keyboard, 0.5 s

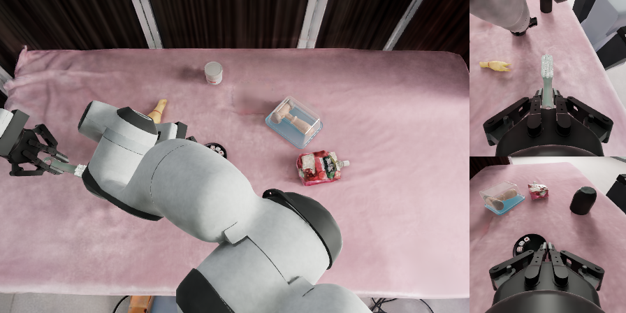R -92 828 316, 70 71 -9, -13 1 -99, 4. L -441 736 295, 49 86 -13, -24 -1 -97, 22. Camera 862, -2 92 39, 100 2 0

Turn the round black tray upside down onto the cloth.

R> a1 r15 w1 x4 L> x22
